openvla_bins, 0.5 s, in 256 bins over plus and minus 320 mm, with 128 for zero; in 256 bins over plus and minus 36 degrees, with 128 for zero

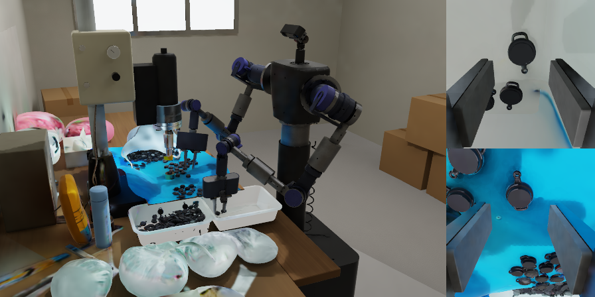R -171 88 2043, -10 99 -2, 97 9 -24, 36. L -17 271 1798, -5 88 47, -94 12 -32, 36. Camera 930, 0 -94 -34

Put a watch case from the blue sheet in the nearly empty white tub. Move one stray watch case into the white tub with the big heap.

128 128 128 128 128 128 98 128 130 129 128 128 128 98
